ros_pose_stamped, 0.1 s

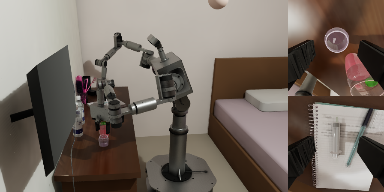R 609 -343 95, 12 8 -99, 53 -85 0, 71. L 582 256 108, -1 0 -100, 79 -61 0, 72. Base. Camera 497 1689 848, -11 -93 -34, -99 12 0
right_pose: {position: {x: 0.6089, y: -0.3430, z: 0.0952}, orientation: {x: -0.959, y: -0.275, z: -0.071, w: 0.021}}
right_gripper: {position: 0.0709}
left_pose: {position: {x: 0.5824, y: 0.2563, z: 0.1077}, orientation: {x: -0.896, y: -0.443, z: 0.004, w: 0.001}}
left_gripper: {position: 0.0720}
base: {forward: 0.0000, left: 0.0000, turn_left: 0.000}

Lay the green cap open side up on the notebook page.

right_pose: {position: {x: 0.6147, y: -0.3365, z: 0.0968}, orientation: {x: -0.958, y: -0.277, z: -0.070, w: 0.016}}
right_gripper: {position: 0.0720}
left_pose: {position: {x: 0.5825, y: 0.2563, z: 0.1079}, orientation: {x: -0.896, y: -0.443, z: 0.004, w: 0.001}}
base: {forward: 0.0000, left: 0.0000, turn_left: -0.001}
